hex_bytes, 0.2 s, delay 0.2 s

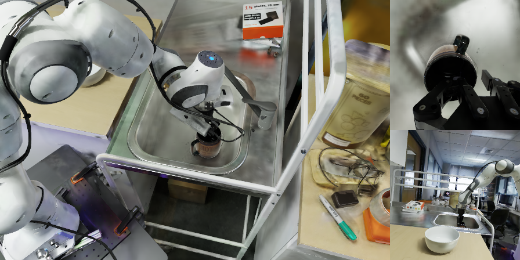R 15 868 609, -7 100 4, -80 -8 60, 37. Camera 809, 0 82 57, 100 0 0

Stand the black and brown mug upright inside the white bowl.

80580180180080080095D
